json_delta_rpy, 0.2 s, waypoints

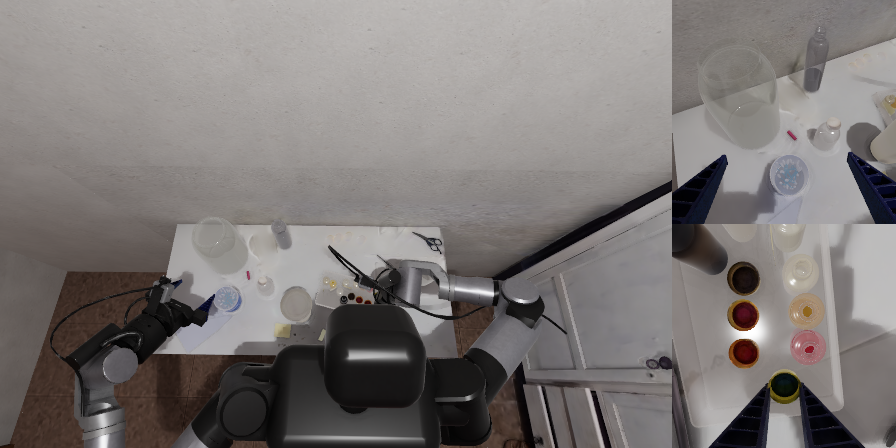R 284 -116 31, 8 24 -97, 94 -34 -1, 26. L 245 418 291, 75 -31 -58, -38 -93 0, 103. Camera 47 31 1208, 40 1 -92, 1 -100 0

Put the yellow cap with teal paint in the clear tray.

{"right": {"position": {"x": 0.0, "y": 1.2, "z": -7.0}, "rotation": {"roll": 0.6, "pitch": -0.6, "yaw": 0.1}, "grip": 0.15}}
